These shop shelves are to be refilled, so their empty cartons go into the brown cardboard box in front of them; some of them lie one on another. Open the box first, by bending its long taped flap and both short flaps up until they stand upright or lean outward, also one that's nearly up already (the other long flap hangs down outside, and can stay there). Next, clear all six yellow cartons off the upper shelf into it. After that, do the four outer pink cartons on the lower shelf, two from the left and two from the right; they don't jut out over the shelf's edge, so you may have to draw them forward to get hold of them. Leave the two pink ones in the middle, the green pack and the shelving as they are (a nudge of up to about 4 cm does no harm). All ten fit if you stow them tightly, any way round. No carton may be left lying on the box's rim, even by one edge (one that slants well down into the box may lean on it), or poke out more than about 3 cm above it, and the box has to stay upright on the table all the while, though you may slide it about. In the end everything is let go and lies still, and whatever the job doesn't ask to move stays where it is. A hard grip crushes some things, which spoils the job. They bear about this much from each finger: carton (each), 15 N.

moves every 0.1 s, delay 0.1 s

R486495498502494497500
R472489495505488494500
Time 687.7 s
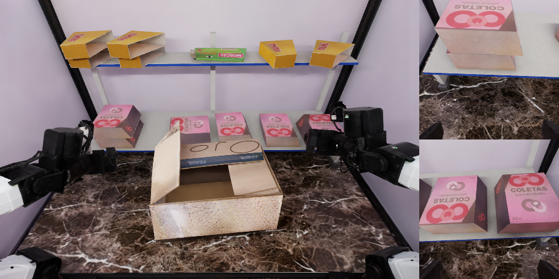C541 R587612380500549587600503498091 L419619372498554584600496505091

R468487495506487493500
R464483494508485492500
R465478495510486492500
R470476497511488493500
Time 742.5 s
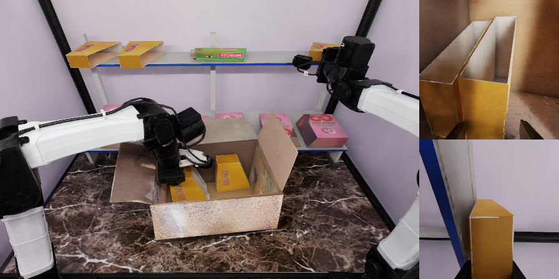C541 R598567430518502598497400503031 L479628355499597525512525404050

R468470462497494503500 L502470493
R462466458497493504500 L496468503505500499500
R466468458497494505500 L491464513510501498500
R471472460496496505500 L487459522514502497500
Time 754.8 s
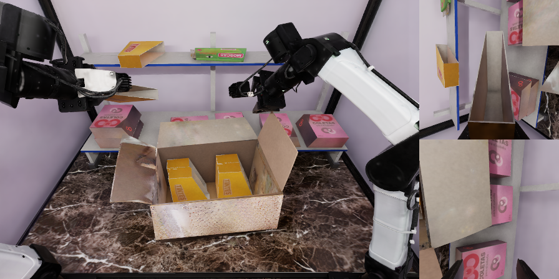C541 R536591394464578552491442581050 L445564365522554581507582444031

R518492536515503498500 L515522477486494499500
R523499540514503497500 L523522474485495499500
R521495532513503498500 L517522479487495500500
R521492529514503498500 L514523479487494501500
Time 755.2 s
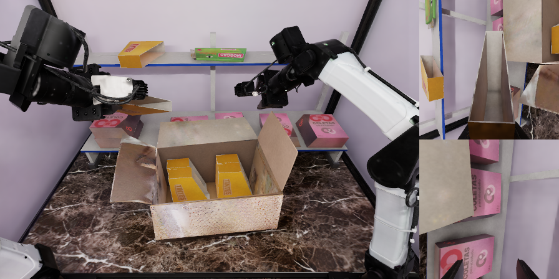C541 R542594404467575558490437577050 L454567359524561575508576436031

R520496527514502498500 L514523477487494501500
R525500528514502497500 L521522473486495501500
R522490524514503499500 L514520479488495501500
R522487523516503500488 L512523479488494502500
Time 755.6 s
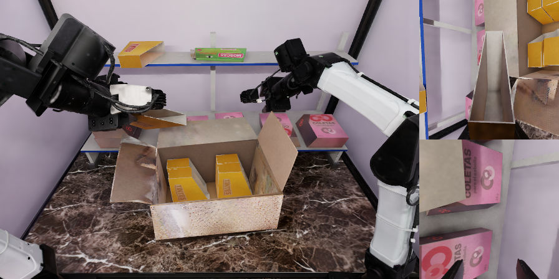C541 R548603411471575560488435575050 L464571352526568569508570429031

R521487522517502500488 L512524477488494503500
R524494523517502498492 L518524472487495503500
R521488521516502499500 L513521478489495503500
R519489522516502499481 L510524479489494504500
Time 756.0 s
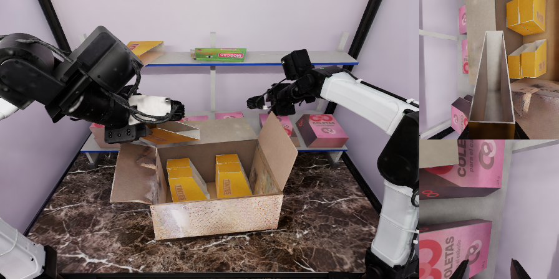C541 R555610417474572565486431571038 L473575345527574562508563422031

R519489520516502499480 L510525477488493504500
R520493520516502499488 L514524472488494503500
R518489517515502500500 L510522477489495504500
R516485517515502500481 L505523479489495505500
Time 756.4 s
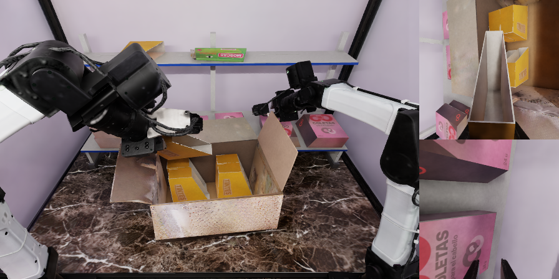C541 R562617422477569569484428567019 L481581339525579556508556418031

R512481515515501500481 L501520482490495504500
R510481514514501500491 L501518481490495504500
R510482512512501501500 L500517482491496504500
R509480510511501501500 L498516485492496505500
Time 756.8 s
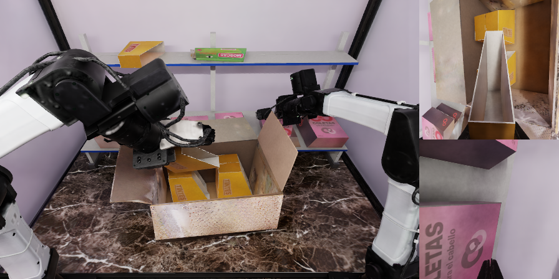C541 R566621425479565573483424563000 L485585335524582551509551414031

R507481509510501501500 L495515487493496505500
R506482507509501501500 L494513489493497505500
R504483507509501501500 L494512490494497505500
R505484507508501501500 L494512490494497505500
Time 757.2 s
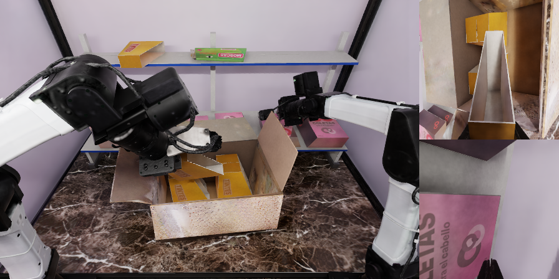C541 R568622427479563575482422560000 L488587332524584548510547413031

R506485507508502501500 L494513489494497505500
R505484506508502501500 L493511490495497505500
R503484505507501501500 L491509493495498505500
R501483504506501501500 L489508495496498505500
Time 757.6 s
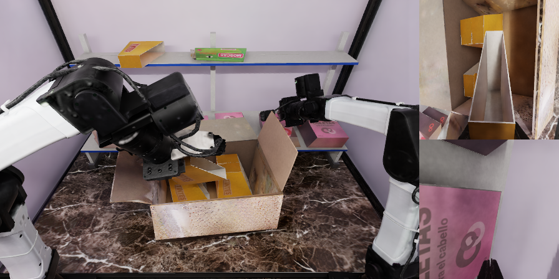C541 R569623428480561576482421559000 L489588330524585547511546412031

R501481504506501501500 L488508496496498505500
R501482503506502502500 L488507497497497506500
R501482503506502502500 L488507497497497506500
R501483503505502502500 L489507497497498505500
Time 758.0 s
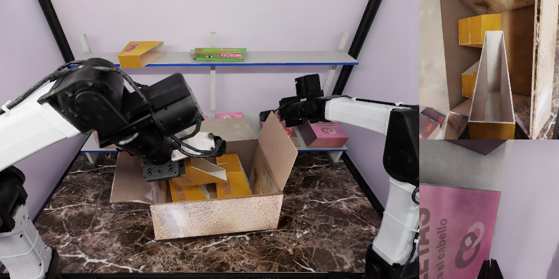C541 R569623428479560577482420558000 L489589330523586546511544411031

R501485501504502501500 L492505498498499504500
R502487500503502501500 L494504499
R502490500 L496502500
R501495500 L498502500
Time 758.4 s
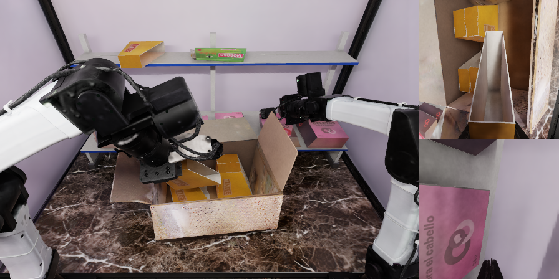C541 R569619429479557579483418555000 L487590329519588544510543410031

hold
R501503500
R500503500
R500503500
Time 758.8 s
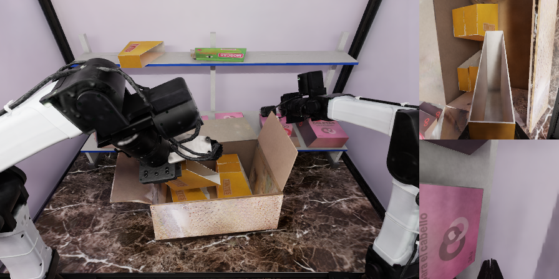C541 R569618429479556580484417554000 L487590329518588544510543410031

R500503500
R499503500
R499503500 L501498500
R499503500 L501498500
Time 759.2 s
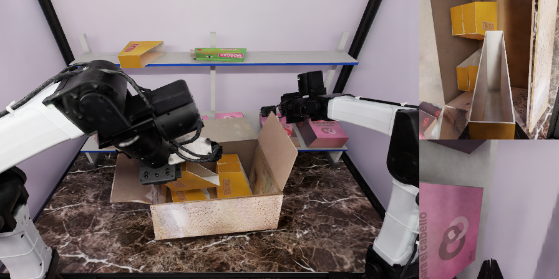C541 R570618429480556580484417554000 L487591329518588544509543410031

R499503500 L501498501
R499503500 L501498501
R499503500 L500512506498499501500
R499503500 L500526511496498503500
R499503500 L499528511495498503500
R500503500 L500530515495498503500
R500503500 L502530515494499501500
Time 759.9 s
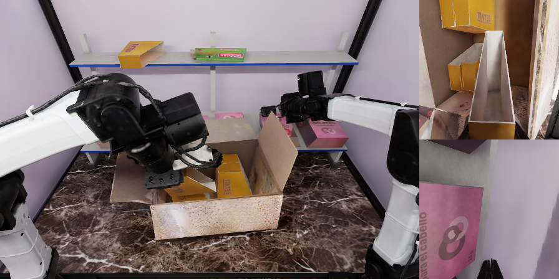C541 R570618429480556580484417554000 L486599331512591541510540409031

R500503500 L502526512495500501500
R499503500 L502529514494500502500
R500503500 L503530514494501502500
R500502500 L503528512495501502500
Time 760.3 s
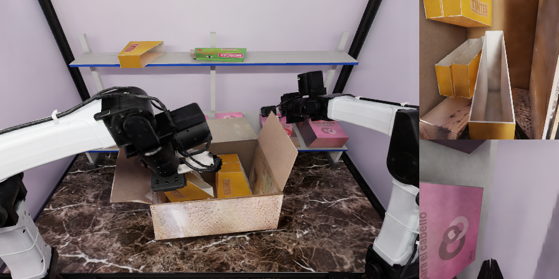C541 R570618429480556580484417554000 L485608335508593536512535407031

R500503500 L502534514494501504500
R499502500 L503538515493501504500
L502542517493501504500
L501544517493501505500
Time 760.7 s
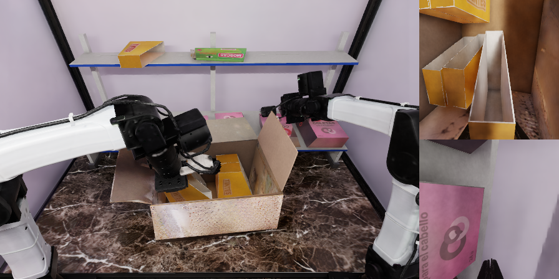C541 R570618429480557580484418554000 L485616339506595531513530406031

L502537514494502503500
L503531513494502502500
L501528512495503501500
L500527512495503501500
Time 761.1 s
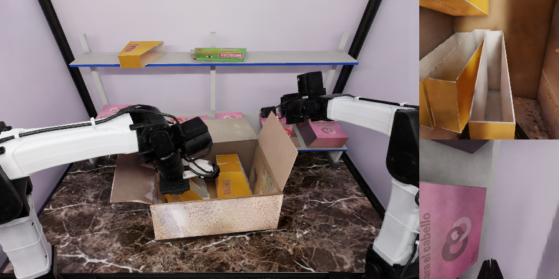C541 R570619428480557580484418555000 L484626343504596526514526404031

L499522508496503502520
L501515505497503502520
L502511503497502502513
L500511501497502502500
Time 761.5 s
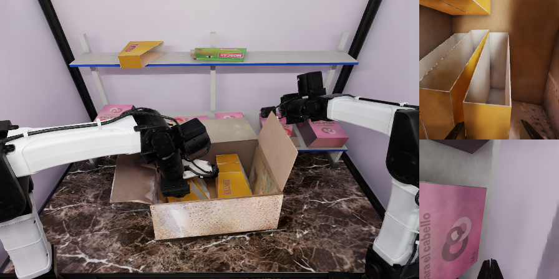C541 R570619428480557580484418555000 L484629345505597525514524404050

L499511501497502503500
L499510501497502503500
L498510500498501503500
L498506500498501502500
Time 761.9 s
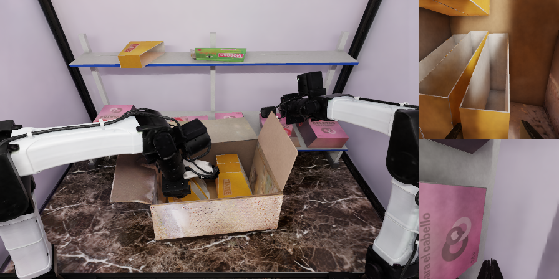C541 R570619429480557580484418555000 L484631346505597524513523404050

L498492497
L498480495
L498470493
L499462493
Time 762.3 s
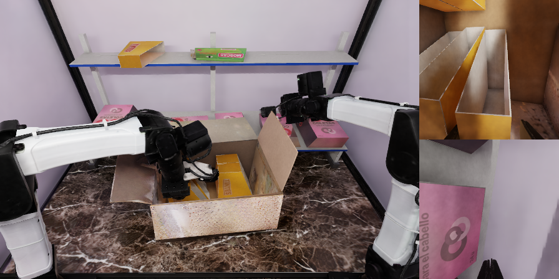C541 R570619429480557580484418555000 L483631345503597522512522403050

L493457509508502498500
L485456526516504498500
L477453540522507497500
L471443551528507494500
